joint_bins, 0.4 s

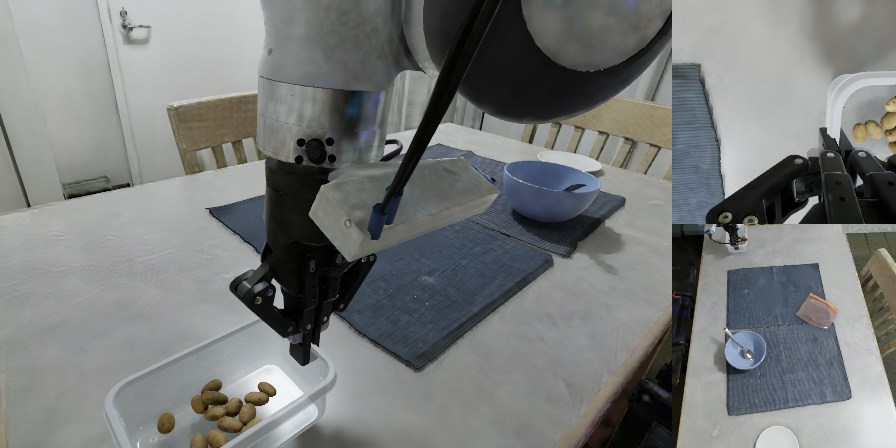R joints 12 27 26 -131 -20 157 51, 402 353 54, -3 8 -100, -1 100 8, 5. Camera 186 514 314, 67 -59 -46, -64 -77 5

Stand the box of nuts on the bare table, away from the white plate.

127 128 129 128 127 127 129 0
